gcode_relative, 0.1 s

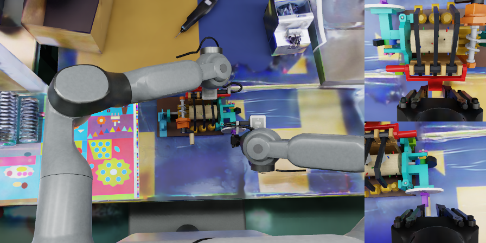R 358 -176 83, 28 3 -96, -1 -100 -3, 25. L 547 -57 115, 23 0 -97, -1 100 0, 30. Camera 136 23 1135, 26 -1 -96, -3 -100 0

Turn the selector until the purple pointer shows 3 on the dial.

T1 G91 G1 X-0.9 Y-0.9 Z-0.4 A-3.9 B0.4 C-0.3 S26.3
T2 G91 G1 X0.0 Y0.0 Z0.0 A0.0 B0.0 C0.0 S0.0
